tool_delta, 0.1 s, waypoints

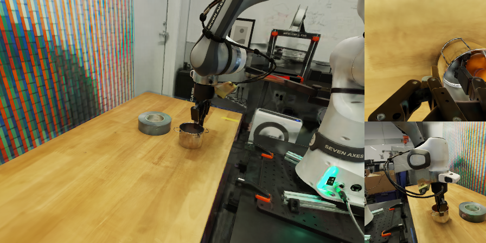R 103 365 744, 0 100 -3, -48 -3 -88, 29. Camera 435, 5 43 90, 99 -10 0

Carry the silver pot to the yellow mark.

R489494509503498500497
